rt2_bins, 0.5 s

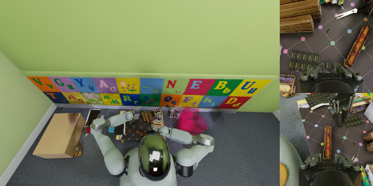R 370 -14 61, 23 53 -82, 92 -40 0, 39. L 482 115 22, 2 -22 -98, -100 -10 0, 29. Camera -105 51 1352, 65 0 -76, -2 -100 -2

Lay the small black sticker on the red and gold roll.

0 128 128 128 128 128 128 158 128 128 123 129 128 128 184
